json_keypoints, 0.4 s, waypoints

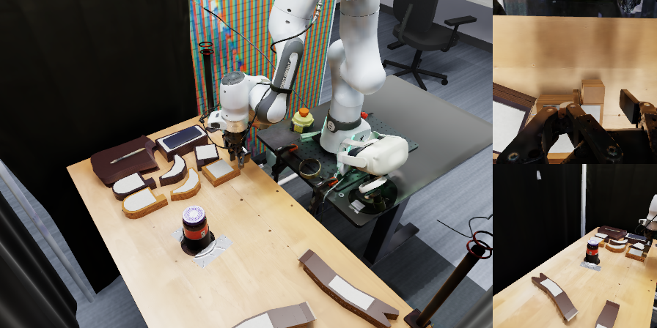R 411 -81 59, -2 0 -100, -8 100 0, 50. Camera 882 754 940, -38 -63 -68, -85 52 0
{"arm": {"points": [413.3, -81.4, 178.9, 414.1, -116.2, 58.9, 408.2, -46.5, 59.0]}}

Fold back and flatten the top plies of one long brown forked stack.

{"arm": {"points": [418.7, 23.1, 217.5, 424.5, -7.1, 98.0, 422.8, 50.2, 97.3]}}
